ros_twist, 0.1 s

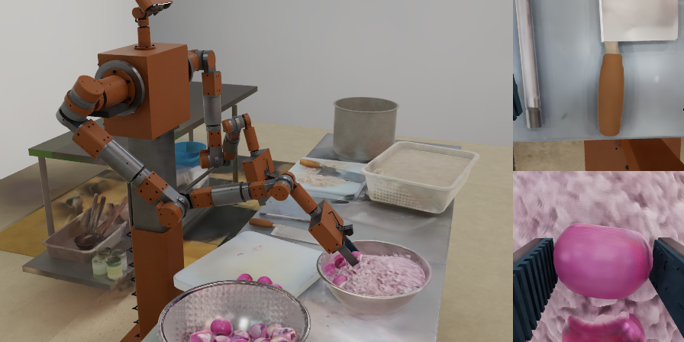R 736 -193 140, 65 12 -75, 18 -98 0, 49. L 350 185 116, 27 -2 -96, -3 -100 1, 87. Camera 988 -1677 933, -32 88 -34, 94 34 0

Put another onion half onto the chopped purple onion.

right_twist: {linear: {x: 0.000, y: 0.000, z: 0.000}, angular: {x: 0.00, y: 0.00, z: 0.00}}
right_gripper: {position: 0.065}
left_twist: {linear: {x: 0.000, y: 0.000, z: 0.000}, angular: {x: 0.00, y: 0.00, z: 0.00}}
left_gripper: {position: 0.088}
